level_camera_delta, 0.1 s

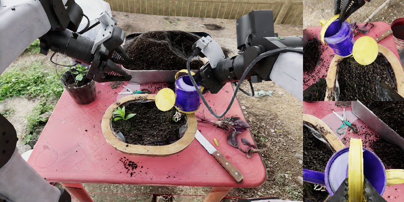R 129 342 412, -49 67 56, 69 -10 72, 16. L -63 284 377, 85 53 4, -3 12 -99, 54. Camera 574, -1 73 68, 100 1 0

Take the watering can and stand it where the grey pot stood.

R460469487509465508484 L500500500500500500501
